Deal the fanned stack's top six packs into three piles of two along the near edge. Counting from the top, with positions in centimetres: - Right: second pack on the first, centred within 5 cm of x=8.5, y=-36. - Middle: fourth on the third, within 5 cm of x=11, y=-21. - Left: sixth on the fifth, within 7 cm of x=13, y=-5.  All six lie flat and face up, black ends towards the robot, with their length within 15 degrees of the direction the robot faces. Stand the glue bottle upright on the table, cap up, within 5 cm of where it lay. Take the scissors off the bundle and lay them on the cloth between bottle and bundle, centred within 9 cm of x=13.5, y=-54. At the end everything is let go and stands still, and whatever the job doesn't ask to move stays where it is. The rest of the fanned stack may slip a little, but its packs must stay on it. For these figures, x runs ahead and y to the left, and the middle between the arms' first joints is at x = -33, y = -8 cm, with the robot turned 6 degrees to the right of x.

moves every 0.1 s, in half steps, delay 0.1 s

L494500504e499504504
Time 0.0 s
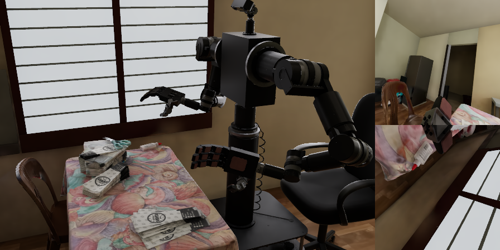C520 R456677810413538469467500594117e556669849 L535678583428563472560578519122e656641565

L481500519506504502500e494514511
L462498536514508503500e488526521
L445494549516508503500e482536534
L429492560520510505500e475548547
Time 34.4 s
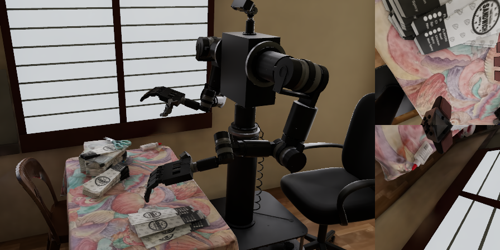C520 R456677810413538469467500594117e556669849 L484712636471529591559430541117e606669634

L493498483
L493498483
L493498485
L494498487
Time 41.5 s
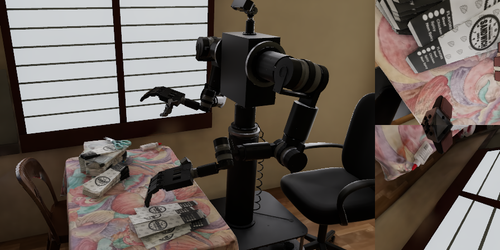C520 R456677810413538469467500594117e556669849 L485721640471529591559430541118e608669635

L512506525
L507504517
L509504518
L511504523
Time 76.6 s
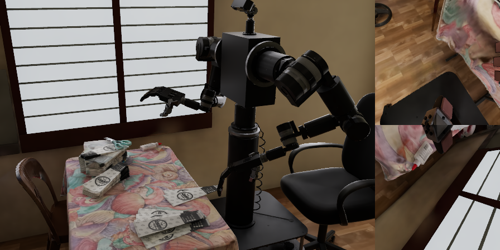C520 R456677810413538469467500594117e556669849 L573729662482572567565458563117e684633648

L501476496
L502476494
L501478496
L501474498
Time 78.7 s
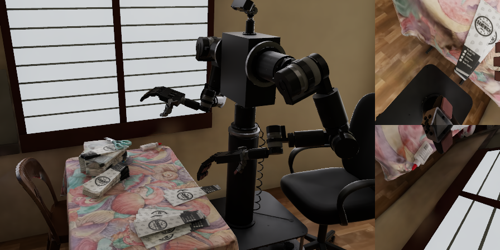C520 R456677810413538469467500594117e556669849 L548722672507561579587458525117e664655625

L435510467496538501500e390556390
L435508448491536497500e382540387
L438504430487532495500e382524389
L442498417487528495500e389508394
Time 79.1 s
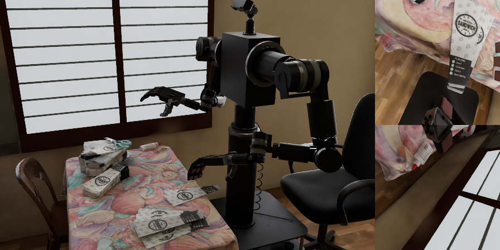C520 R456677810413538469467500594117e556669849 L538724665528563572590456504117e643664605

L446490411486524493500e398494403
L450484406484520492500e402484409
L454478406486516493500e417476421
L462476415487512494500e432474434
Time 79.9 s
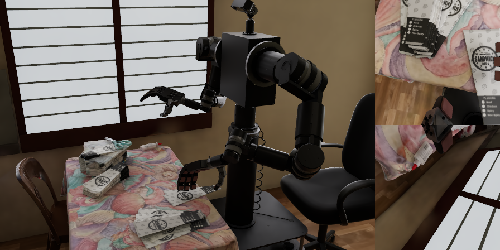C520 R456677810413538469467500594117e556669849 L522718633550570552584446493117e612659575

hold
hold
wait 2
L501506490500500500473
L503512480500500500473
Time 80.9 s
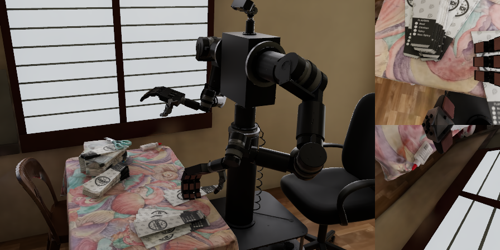C520 R456677810413538469467500594117e556669849 L523721628549570552584446493091e613658572

L499514504
L497512508
L494506517
L493502525
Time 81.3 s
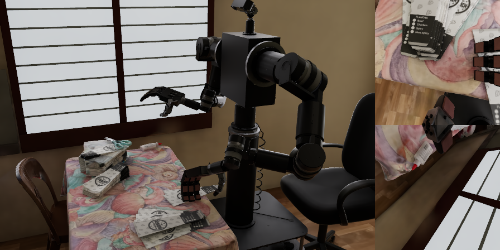C520 R456677810413538469467500594117e556669849 L522724629549570552584446494090e612659574

L491502526
L491502526
L491500526
L490500528
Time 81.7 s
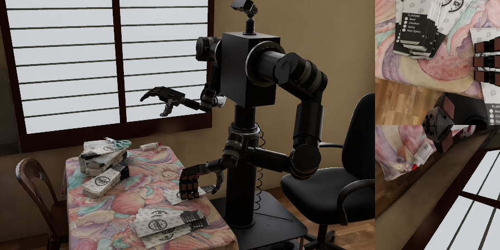C520 R456677810413538469467500594117e556669849 L520724634549570552584446494090e610660577

L491500526
L493500521
L491502520
L488502523
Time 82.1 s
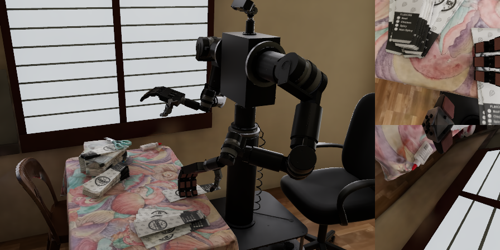C520 R456677810413538469467500594117e556669849 L518724640549570552584446493090e608662580

L485500525
L485500525
L487502525
L487502525502500501500
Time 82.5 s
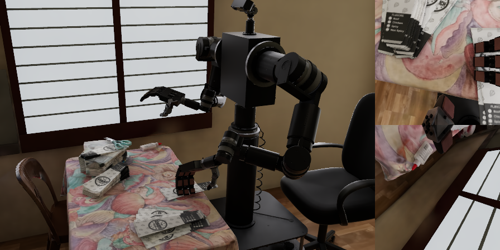C520 R456677810413538469467500594117e556669849 L515725645549570552584446493090e604663584

L488500523
L488500523
L487500525
L487500525
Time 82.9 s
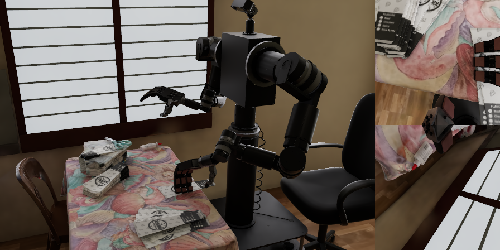C520 R456677810413538469467500594117e556669849 L512725650549570553584446493090e601664587

L487500525
L485502525502498501500
L485502525
L490500524
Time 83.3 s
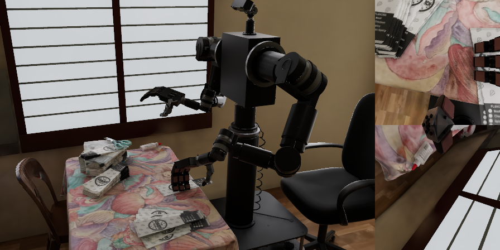C520 R456677810413538469467500594117e556669849 L509725655548569554584447493090e598665591

L488500523
L488500523
L487500525
L487500525501500503500
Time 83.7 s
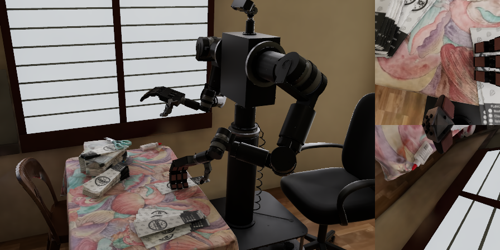C520 R456677810413538469467500594117e556669849 L507725660548569554584447493090e596666595

L485500525
L487502525
L488500523
L488500523
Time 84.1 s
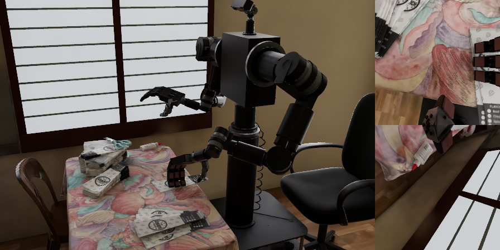C520 R456677810413538469467500594117e556669849 L504725665547569554585447493090e593666598

L488500523
L487500525
L485500525
L485500525502500501500
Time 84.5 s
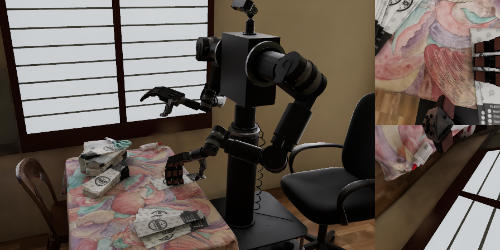C520 R456677810413538469467500594117e556669849 L501725671547569554585447493090e590666603

L487500525
L488500523
L488500523
L487500525
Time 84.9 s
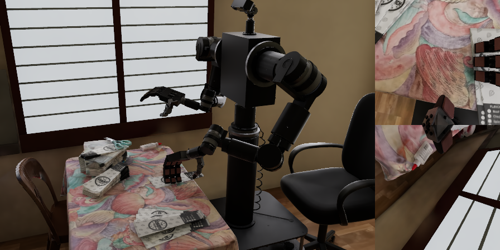C520 R456677810413538469467500594117e556669849 L498725676547569555585448493090e587666607

L487500525
L485500525502500501500
L485500525
L487500525
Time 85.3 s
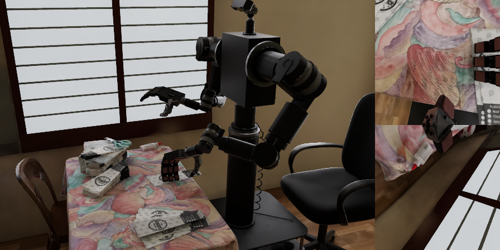C520 R456677810413538469467500594117e556669849 L495725681547569555585448493090e584666611

L488500523
L488500521
L488500523
L485500525502500501500
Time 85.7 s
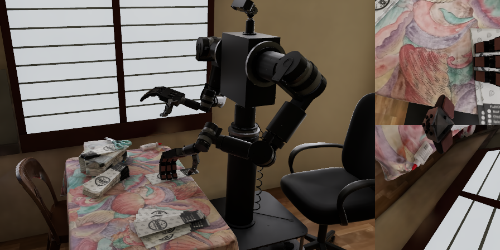C520 R456677810413538469467500594117e556669849 L492725686547569555585448493090e580665615

L485500525
L487500525
L487500525
L488500523
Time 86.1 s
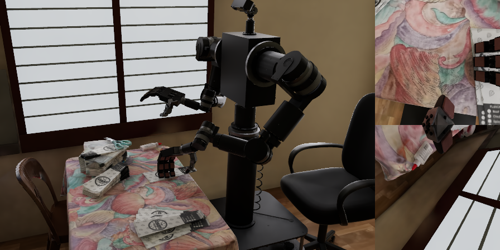C520 R456677810413538469467500594117e556669849 L489726691547568556585448492090e577664619

L488500521501500503500
L486500523
L487500525
L487500525
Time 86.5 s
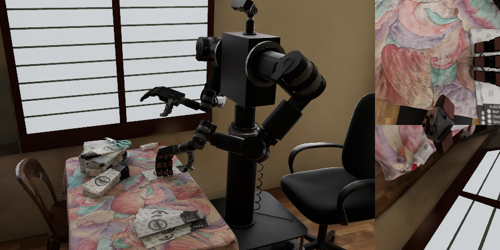C520 R456677810413538469467500594117e556669849 L487726695546569557586449492090e575663622

L485500525
L485500525
L488500523
L488500523502498501500
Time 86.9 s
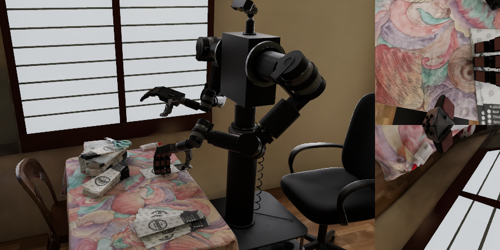C520 R456677810413538469467500594117e556669849 L484726701546569557586449492090e571661627

L488500523
L488500523
L485500525
L485500525
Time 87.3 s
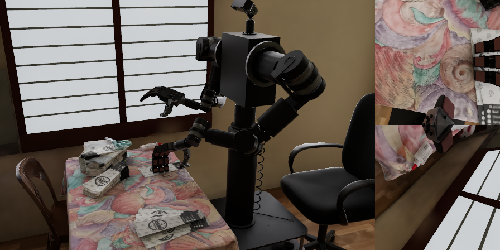C520 R456677810413538469467500594117e556669849 L481726706545568558586450492090e568659631

L487498525
L488498523
L488500523
L485500525502500501500
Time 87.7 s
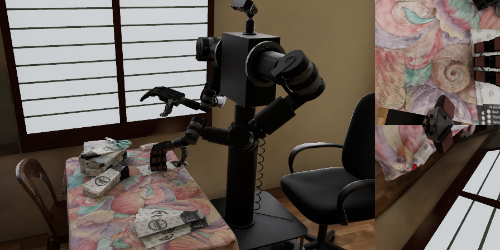C520 R456677810413538469467500594117e556669849 L478726710545568558586450492090e565656635

L485500525
L488500523
L487498525
L485498525
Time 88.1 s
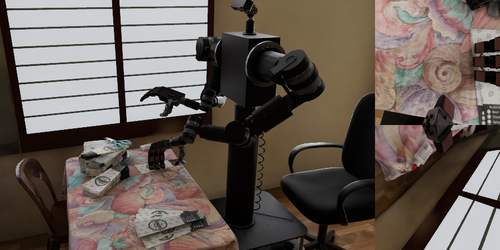C520 R456677810413538469467500594117e556669849 L475726715545568558586450492090e562653639

L486500523
L495488509
L503476497
L503478492
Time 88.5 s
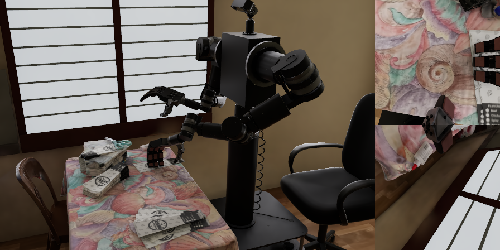C520 R456677810413538469467500594117e556669849 L473723718545568558586450492090e560651642

L505484487502500501514
L508486482502500501514
L511490481
L510492482
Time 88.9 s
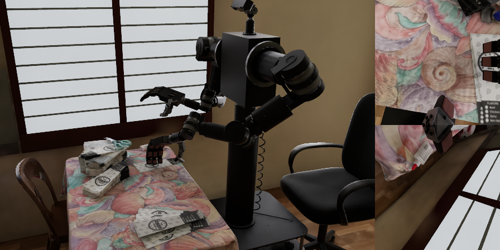C520 R456677810413538469467500594117e556669849 L475720715545567559586450492105e562654638

L510492484
L507492486
L506496489
L505496491500500500513
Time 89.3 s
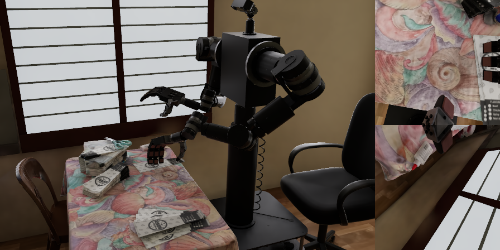C520 R456677810413538469467500594117e556669849 L477718712545567559586450492104e564656635

L506494489500500500513
L505494491
L505496491
L505496493
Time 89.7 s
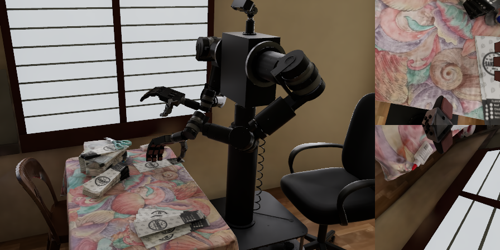C520 R456677810413538469467500594117e556669849 L478717710545568559586450492117e566657633

L505496493
L505498493e500502483
L502498494e498502482
L500498494
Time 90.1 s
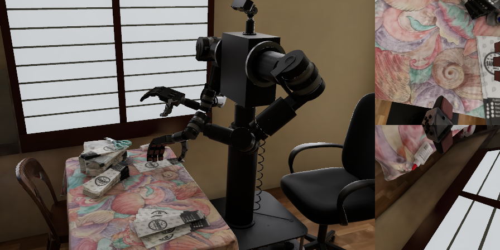C520 R456677810413538469467500594117e556669849 L479716709545567559586450492117e566657631

L502496494
L504498495
L503498497
L501498496
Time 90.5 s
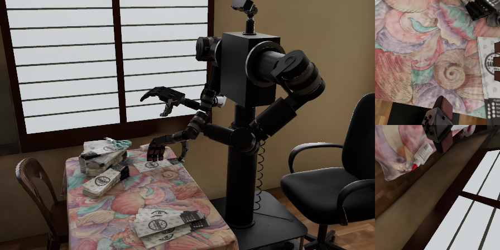C520 R456677810413538469467500594117e556669849 L479716708545568559586450492117e566658630

L501498496
L503498497
L503498497
L501498496
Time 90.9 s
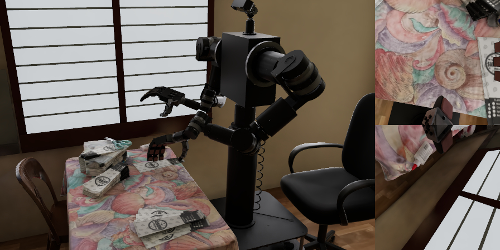C520 R456677810413538469467500594117e556669849 L480715707545568559586450492117e567658629

L501498496
L503498497
L503500497
L501500496
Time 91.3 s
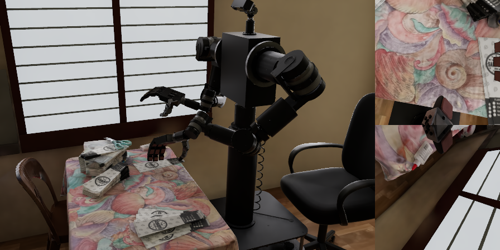C520 R456677810413538469467500594117e556669849 L480715706545568559586450492117e567658629

hold
hold
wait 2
L501498498502498501500e504502499
L501496490507492498500e516508497
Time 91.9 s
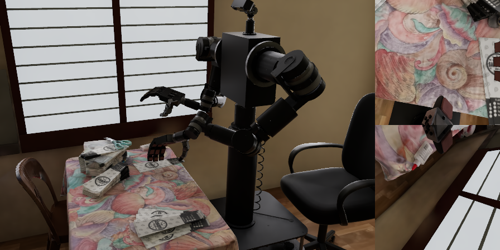C520 R456677810413538469467500594117e556669849 L480715706544567559586450492117e569659628

L500492477514486496500e529516495
L498490457519478494500e546522490
L496490433523470493500e558526486
L495494405525462494500e572530482
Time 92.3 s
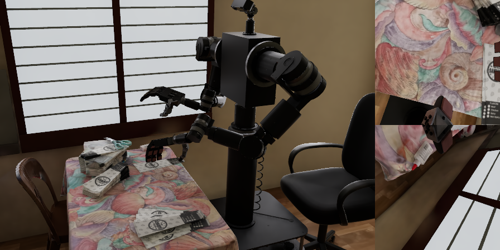C520 R456677810413538469467500594117e556669849 L479713699538558572585448497117e575662627

L499500375523456493500e581530479
L505508345521454495500e586526479
L516514313516450495500e593522477
L533518289512448496500e598516475
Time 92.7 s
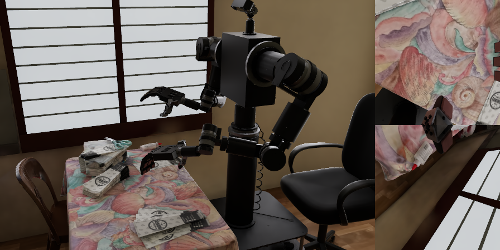C520 R456677810413538469467500594117e556669849 L480713664509542590580443519117e595668621

L549520273506448496500e598510473
L566520267499450496500e595504471
L580514274495454496500e590498472
L588508289492458497500e585494474
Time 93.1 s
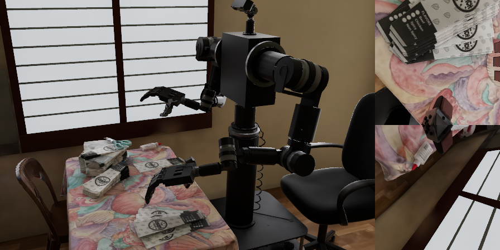C520 R456677810413538469467500594117e556669849 L492716616476541588567441546117e614670616

L588500312490464499500e574492477
L578494347490472499500e560490480
L562492388492480497500e544492483
L539494435494488498500e527494490
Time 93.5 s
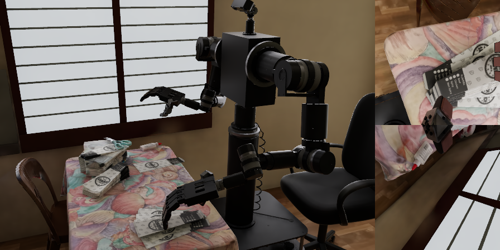C520 R456677810413538469467500594117e556669849 L507715586460546579555443561117e626668612

L515498475e511498498
L504498495
hold
hold
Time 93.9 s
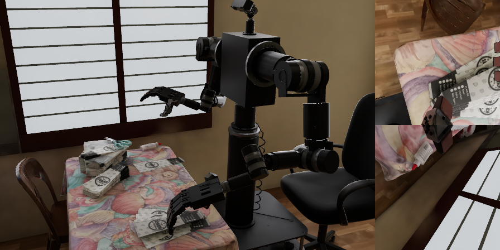C520 R456677810413538469467500594117e556669849 L510715580457548577553444564117e629668611

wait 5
L500512500
L499524502
L499528504
L499524504
L498514506
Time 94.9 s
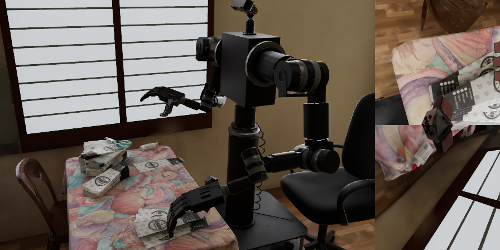C520 R456677810413538469467500594117e556669849 L510719580457548577553445564117e629668611

L497508508
L497504509
L497502509
L494500517
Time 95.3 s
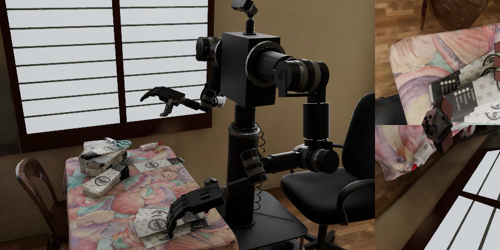C520 R456677810413538469467500594117e556669849 L509721582457548577553444564117e629668613

L492500525
L491500526
L491500526
L491500526
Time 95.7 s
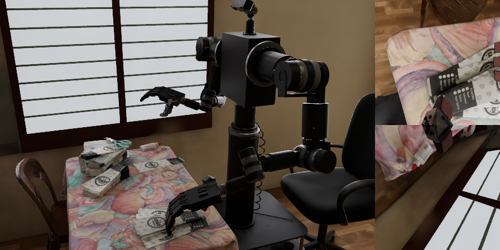C520 R456677810413538469467500594117e556669849 L508721587457548576553445564117e628668616

L494500523
L501490509
L505480498
L509488499
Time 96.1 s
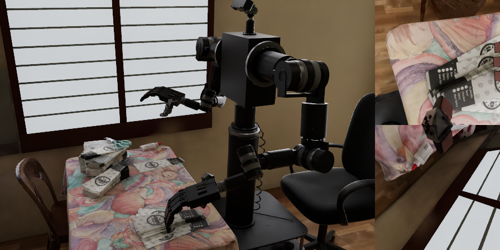C520 R456677810413538469467500594117e556669849 L507720590457548577553444564117e627669619

L513498505496500501500
L513500506
L512502508496500499500
L511502506
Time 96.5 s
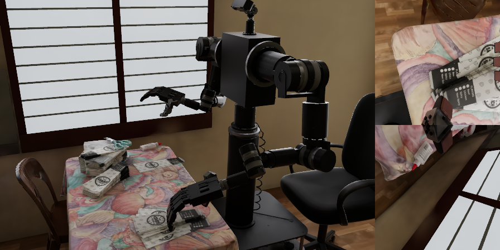C520 R456677810413538469467500594117e556669849 L510719590457550575553446566117e630668621

L509500505498500499500
L507500505496500501500
L507500505
L507500505
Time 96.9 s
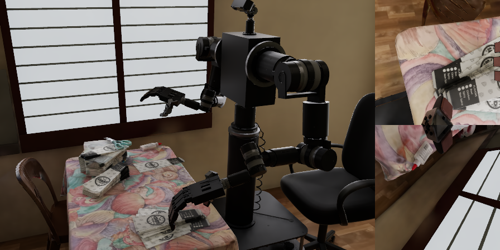C520 R456677810413538469467500594117e556669849 L512719591457552574553448567117e632668623

L507500505498500499500
L505500504
L505500504
L506500502498500499500
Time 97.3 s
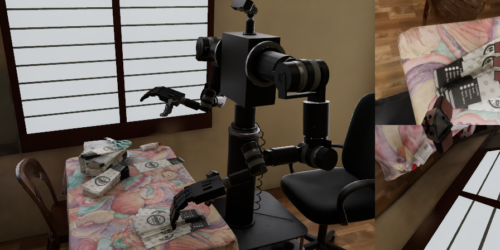C520 R456677810413538469467500594117e556669849 L513719592457553573552448568117e633668624

L504502501
L503500503
L505500504498500499500
L505500504
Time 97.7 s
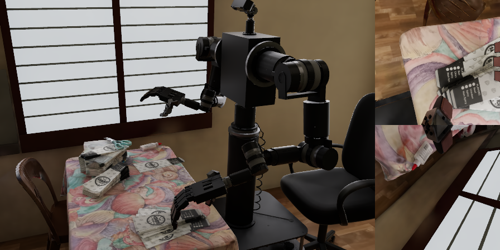C520 R456677810413538469467500594117e556669849 L514719592458554573552449568117e634667625

L503500503
L504500501497500501500
L504500501
L505502504
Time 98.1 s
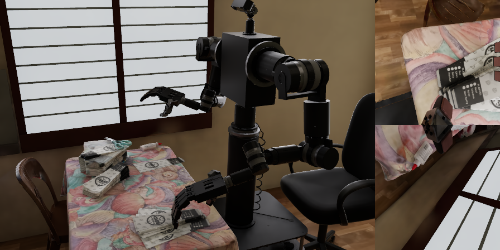C520 R456677810413538469467500594117e556669849 L515719593457555572552450569117e635667626

L503500503
hold
hold
hold
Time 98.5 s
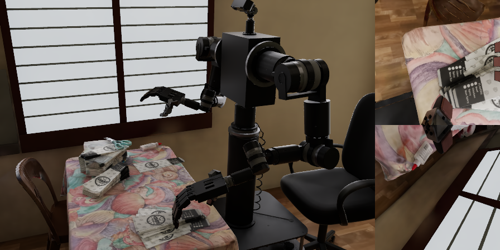C520 R456677810413538469467500594117e556669849 L515719593457555572552450569117e636667626

hold
L503506503
L504512506498500499500
L502508505
L500506506
L497506508
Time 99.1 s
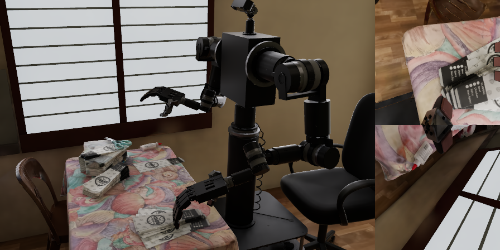C520 R456677810413538469467500594117e556669849 L516721594457556571552451570117e636667627

L495504509
L495500509
L493500508
L494500506
